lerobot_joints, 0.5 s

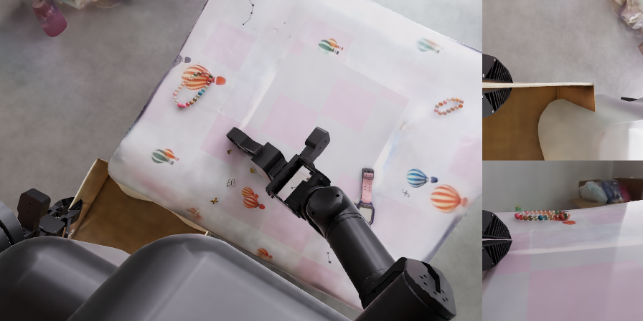R joints -31 -3 79 -35 -107 18 27, 341 144 15, 25 88 -40, -9 -39 -92, 0. L joints 49 22 1 -69 23 -17 -8, 29 407 -61, 57 0 -82, 0 -100 0, 3. Camera 150 25 981, 15 8 -99, 46 -89 0
{"right_j1.pos": -30.7, "right_j2.pos": -3.2, "right_j3.pos": 79.0, "right_j4.pos": -35.2, "right_j5.pos": -107.3, "right_j6.pos": 18.2, "right_j7.pos": 27.4, "right_grip.pos": 0, "left_j1.pos": 48.6, "left_j2.pos": 22.4, "left_j3.pos": 1.2, "left_j4.pos": -69.0, "left_j5.pos": 22.9, "left_j6.pos": -16.9, "left_j7.pos": -8.1, "left_grip.pos": 4}

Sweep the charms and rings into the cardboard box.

{"right_j1.pos": -29.3, "right_j2.pos": -4.7, "right_j3.pos": 79.6, "right_j4.pos": -39.2, "right_j5.pos": -106.5, "right_j6.pos": 17.4, "right_j7.pos": 26.0, "right_grip.pos": 0, "left_j1.pos": 48.6, "left_j2.pos": 22.4, "left_j3.pos": 1.2, "left_j4.pos": -69.0, "left_j5.pos": 22.9, "left_j6.pos": -16.9, "left_j7.pos": -8.1, "left_grip.pos": 0}
